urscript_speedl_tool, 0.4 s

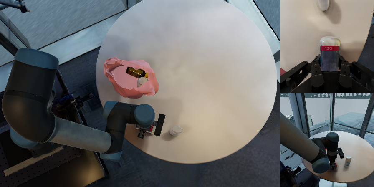R 16 1348 197, 0 100 -1, -28 -1 -96, 39. Camera 1395, 0 97 25, 100 0 0

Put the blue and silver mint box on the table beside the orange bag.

speedl(in_tool([0.000, 0.000, 0.000, 0.00, 0.00, 0.00]), a=5)
rq_move(255)
